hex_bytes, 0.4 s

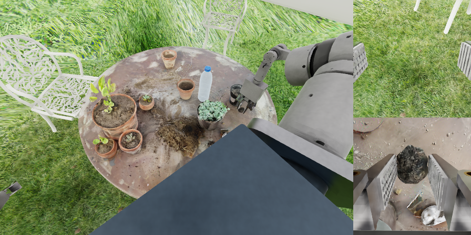R 369 718 563, 0 100 0, 65 0 -76, 31. L -723 775 159, -45 68 58, 80 1 61, 81. Base. Head -36 54. Camera 817, 1 82 57, 100 -1 0

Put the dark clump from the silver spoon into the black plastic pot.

8F776B7AC8008008009F5800800800800800800005800800800800800
